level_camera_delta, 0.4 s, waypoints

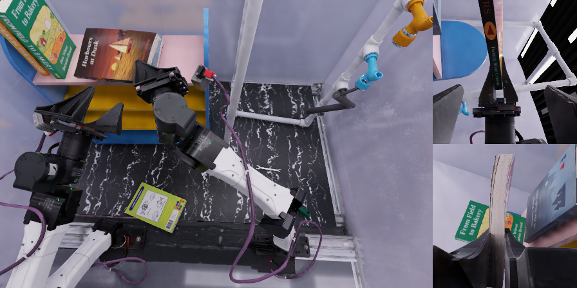R -159 384 385, -24 -15 96, 24 95 21, 13. L -246 413 308, 22 -28 93, -24 -94 -23, 93. Camera 903, 2 90 44, 100 -2 0

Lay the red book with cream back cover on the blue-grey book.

R503494499501500501487 L500502500499500500501
